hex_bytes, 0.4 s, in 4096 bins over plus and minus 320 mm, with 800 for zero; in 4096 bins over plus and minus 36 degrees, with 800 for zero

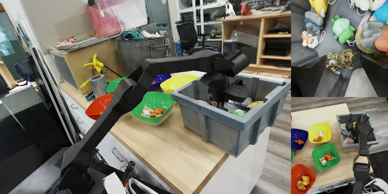R 215 396 535, 22 91 34, -40 40 -82, 70. Camera 465, -10 47 88, 98 21 0

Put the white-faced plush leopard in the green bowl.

7F380382385E7758A32E6
